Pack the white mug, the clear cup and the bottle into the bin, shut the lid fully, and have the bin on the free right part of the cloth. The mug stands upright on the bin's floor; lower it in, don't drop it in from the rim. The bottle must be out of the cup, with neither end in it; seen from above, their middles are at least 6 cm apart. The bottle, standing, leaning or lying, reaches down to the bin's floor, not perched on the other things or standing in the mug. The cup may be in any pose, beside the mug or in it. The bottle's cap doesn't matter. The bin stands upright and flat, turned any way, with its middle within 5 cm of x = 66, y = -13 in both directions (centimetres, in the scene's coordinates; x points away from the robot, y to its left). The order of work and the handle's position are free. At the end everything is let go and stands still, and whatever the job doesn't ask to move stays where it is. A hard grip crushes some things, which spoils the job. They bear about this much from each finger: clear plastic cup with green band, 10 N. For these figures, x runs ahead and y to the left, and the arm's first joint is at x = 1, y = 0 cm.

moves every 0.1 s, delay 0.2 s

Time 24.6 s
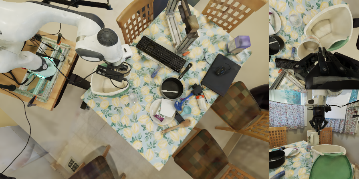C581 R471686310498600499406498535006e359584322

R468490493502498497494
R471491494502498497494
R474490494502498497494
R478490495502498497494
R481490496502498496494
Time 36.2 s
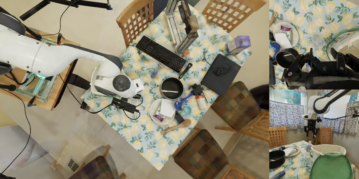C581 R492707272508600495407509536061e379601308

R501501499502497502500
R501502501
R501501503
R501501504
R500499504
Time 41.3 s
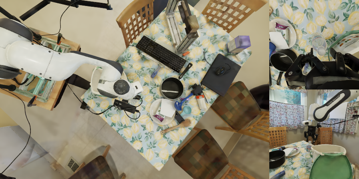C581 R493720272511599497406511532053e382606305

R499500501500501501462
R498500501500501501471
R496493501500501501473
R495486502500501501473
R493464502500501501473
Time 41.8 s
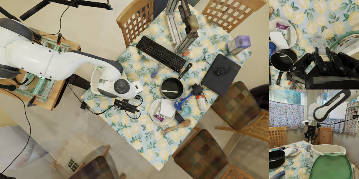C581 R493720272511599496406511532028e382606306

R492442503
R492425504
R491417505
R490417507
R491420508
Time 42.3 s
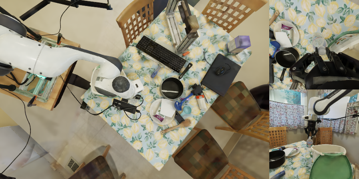C581 R493705271510599495406511532028e378601308

R491424510
R491426511504501500490
R478434516505500501490
R466440521505500502490
R457460525506499502490
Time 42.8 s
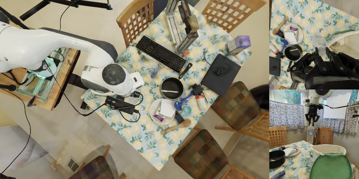C581 R490675271509599493406511533028e369593312

R452477527506499502490
R447491528506499502490
R457500522505498502490
R455503521505498502490
R453503522505498502490
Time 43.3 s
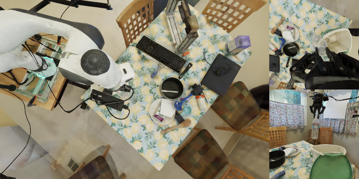C581 R478661278506600497406507534028e359585316

R448503524505499502490
R457501520504499501490
R455500521504498501490
R452500522504498501490
R450501523505498501490
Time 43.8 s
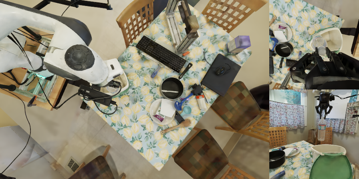C581 R464661283503600499406503534028e349581320

R457500519504499501490
R461500518504499500490
R465500516504499500490
R469501515504499500490
R472501513504499500490
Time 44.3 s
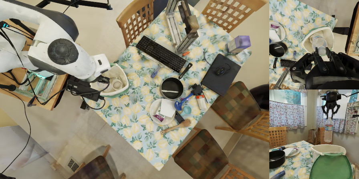C581 R452661289500600501406499534028e339577325

R476501511503498500490
R480501510503498499490
R482500510503499499490
R483500509503499499490
R484500509503499499490
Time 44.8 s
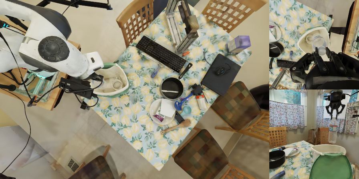C581 R444661292498600503406497534028e333576328

R484500509503499499490
R487500508503499499490
R490500507503498499490
R493499507503498499490
R494500506503498499490
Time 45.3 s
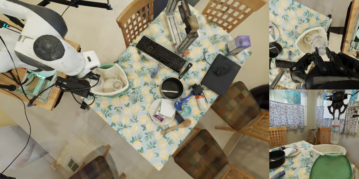C581 R441661293497600503406497534028e330576329

R495500506503499499490
R495500506503499498490
R495499504
R496499502
R498499500
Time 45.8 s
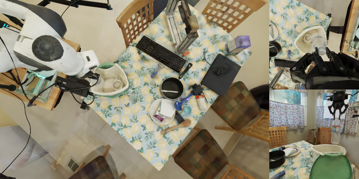C581 R440661294498600505406496533028e329576329

hold
R502501500
R503501500
R504501500
R504501500
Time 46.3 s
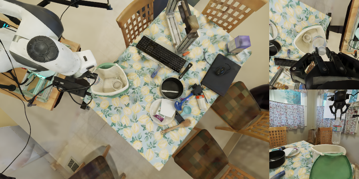C581 R438661294498600506406497533028e327576330

R504501500
R503501499
R503501499
R502501499
R502501499
R501501500
hold
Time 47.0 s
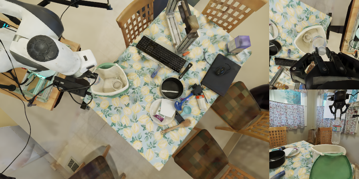C581 R439661294499600506406497533028e327576330

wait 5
R501515500
R501530499
R501543500
R499536500
R499537501
R499538501
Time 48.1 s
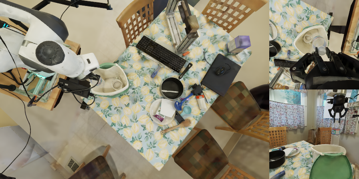C581 R440669294499600506406497533028e329576329

R498543502
R498533502
R498535502
R499537502
R499543502
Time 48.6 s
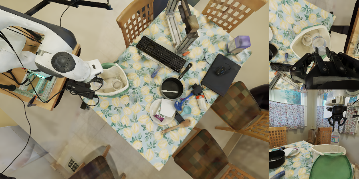C581 R440683294499600506406497534028e334577327

R498534503
R499536503
R500537502
R500543502
R499533503
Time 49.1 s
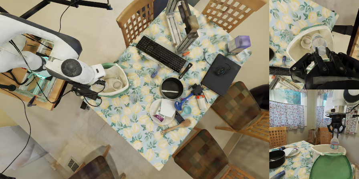C581 R439697294499600506406497535028e339578325

R499534503
R500531503
R500530502
R499528502
R499520502
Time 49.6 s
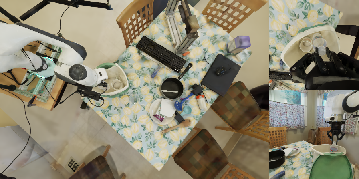C581 R439711294499600506406497535028e346579321

R500516502
R500513501499497501490
R500512501499497501490
R499511501499497501490
R499511501499497501490
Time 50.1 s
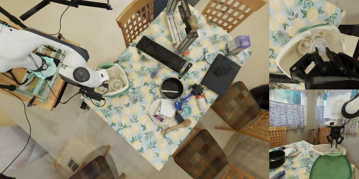C581 R439718294499600507407497535028e351581319

R499511501499497500490
R500511501498497500490
R499509501498497500490
R499506501499497501490
R498503501499497501490
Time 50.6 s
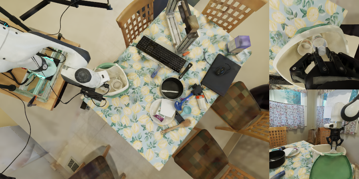C581 R440722294499600507407497536028e353582318

R499501500499497501490
R499500500499497501490
R499500500499497501490
R498500500499497501490
hold
R498500499
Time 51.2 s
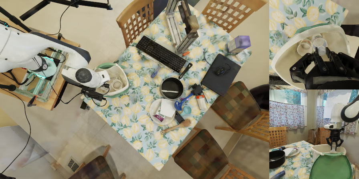C581 R440723294499600507406497534028e354583318

R498500499
R498500499
hold
hold
hold
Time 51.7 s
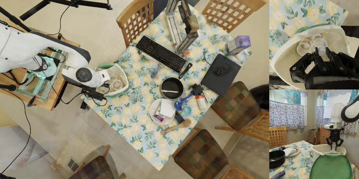C581 R440723294499600506406497533028e354583318

R498500500500500500519
R498500500500500500519
R498500500500500500519
R499500500500500500512
R502475500
R503451500
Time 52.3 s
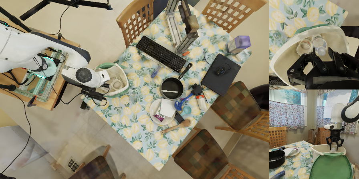C581 R439723294499600506406497533044e354583318

R517450493499499500500
R530457487
R540471483499498499500
R532487487
R536497485500498500500
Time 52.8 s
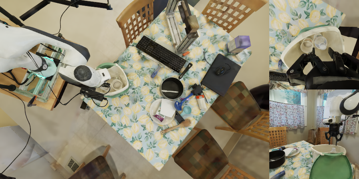C581 R443711292499600505405497532047e350581320

R541503483500497500500
R548504480500497500500
R542504484
R544504483500498501500
R546503483500497501500
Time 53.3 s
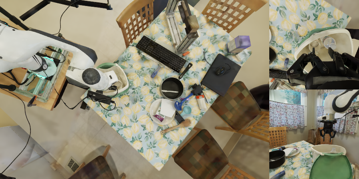C581 R455709286500600504404498529047e357584317

R550502481499497500500
R543502484
R544504484500498500510
R546505483500497501510
R551505481500497500507
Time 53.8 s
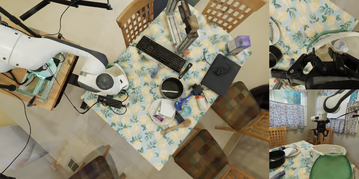C581 R467709280499600502403499526047e366590313

R543506484
R542515485500497500500
R541523485500497500500
R543529485499496500500
R536525488
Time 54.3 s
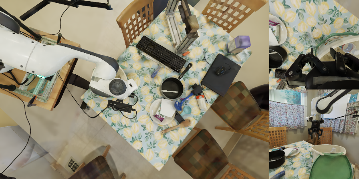C581 R481711274499600502403499522057e376599308

R531531490
R528536491500498500500
R526540491500497500500
R523535492
R520533494
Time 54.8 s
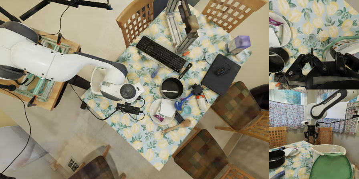C581 R490721270499600501402499519057e385610305

R518529496
R516526497
R515523497
R514519497499499497500
R514516497499499497500
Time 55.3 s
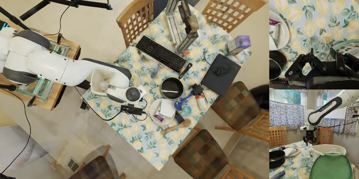C581 R493732269497600501402497517057e390619303

R513514497499500497500
R512513498499500497500
R512513498499500497500
R512514498500500497500
R512512498500500497500
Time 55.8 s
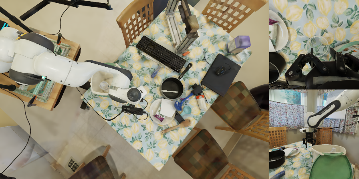C581 R494737268497600500401496516057e392623303

R511509498500501497500
R511506498500501496500
R510504498500501496500
R510504499500501497500
R509504499500501497500
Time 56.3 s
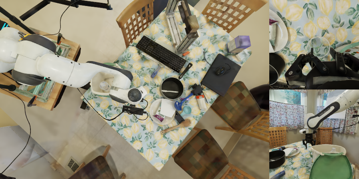C581 R495739268497600500401497516057e393625302

R507504499
R505503500
R503502501
R502500501
hold
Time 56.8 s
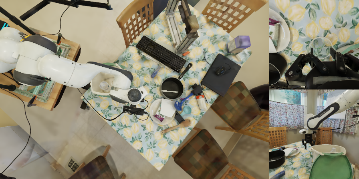C581 R497740267499600500401499516057e393626302

hold
R500499502
R499500502
R499500502
R499500502
hold
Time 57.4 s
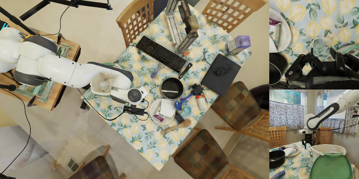C581 R497740267500600500401500516057e394626302

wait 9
R499503501
R499506501
R499507501
R500508501
R501509500
R502508500
